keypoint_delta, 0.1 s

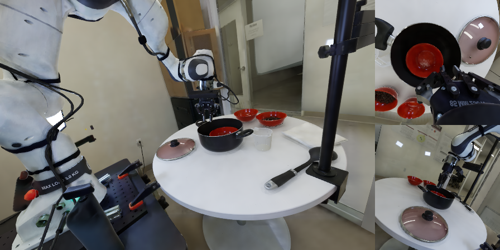R 55 250 731, -13 99 5, -91 -14 38, 32. Camera 399, -8 33 94, 97 23 0

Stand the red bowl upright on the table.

R504504502503500498495499501
